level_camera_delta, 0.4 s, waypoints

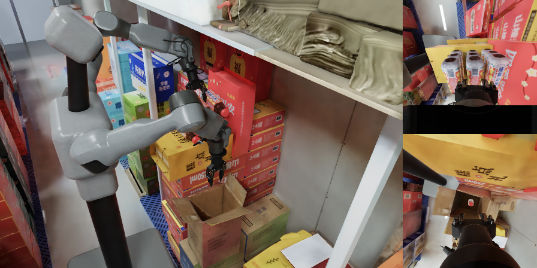R 64 951 1022, 0 100 0, 74 0 68, 62. L -9 683 1285, 24 93 -29, 86 -7 50, 58. Camera 1428, 0 55 83, 100 0 0

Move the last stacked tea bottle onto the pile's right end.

R500500500500500500499 L498502500500500500513
